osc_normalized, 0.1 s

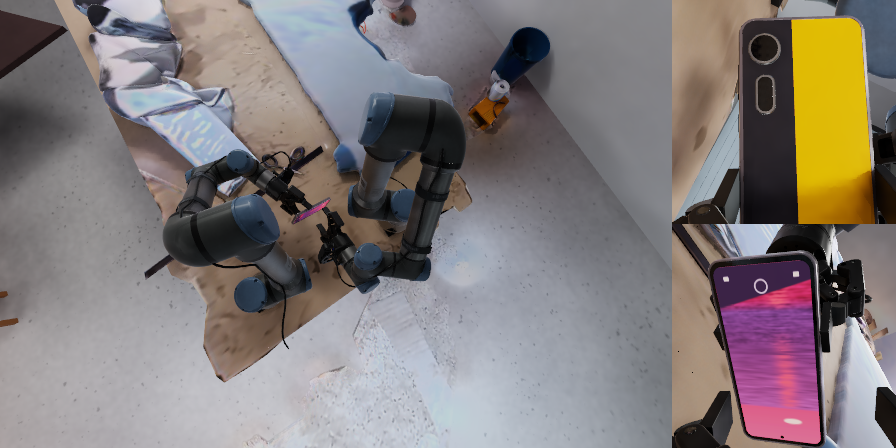R 125 -31 170, 94 6 -32, 31 -49 82, 87. L 166 8 151, -91 -39 -15, 5 -46 89, 79. Camera -56 13 1163, 13 -8 -99, -50 -87 0

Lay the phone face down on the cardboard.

[-0.033, -0.008, 0.003, 0.000, 0.000, 0.000, -1.00, 0.008, 0.000, -0.035, -0.023, -0.099, -0.034, 0.12]
